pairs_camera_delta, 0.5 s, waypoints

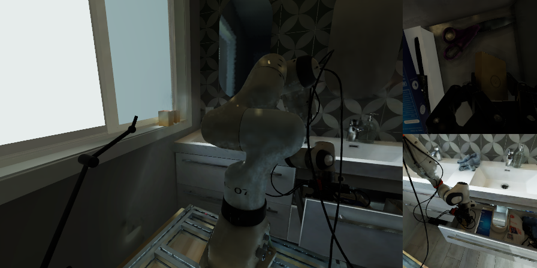R 555 384 799, -6 100 -7, -84 -2 55, 51. Camera 324, -1 -97 -23

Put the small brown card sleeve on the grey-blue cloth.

position x=-3 y=-197 z=-33 rotation rx=+0.0 ry=+0.2 rz=-0.2
